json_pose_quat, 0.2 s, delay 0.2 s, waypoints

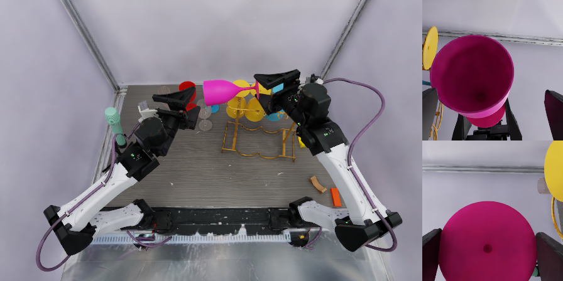R 327 -130 443, 90 41 -13, -7 -17 -98, 75. L 284 80 436, 95 -32 1, 2 11 99, 86. Camera -162 11 973, 49 2 -87, -1 -100 -3
{"right": {"position": [0.327, -0.130, 0.443], "rotation": [0.530, -0.656, 0.370, -0.391], "gripper": 0.075}, "left": {"position": [0.284, 0.080, 0.436], "rotation": [0.599, 0.547, 0.441, 0.385], "gripper": 0.086}}

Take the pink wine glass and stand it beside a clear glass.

{"right": {"position": [0.323, -0.134, 0.462], "rotation": [0.545, -0.631, 0.369, -0.411], "gripper": 0.062}, "left": {"position": [0.285, 0.079, 0.434], "rotation": [0.595, 0.553, 0.439, 0.384], "gripper": 0.087}}
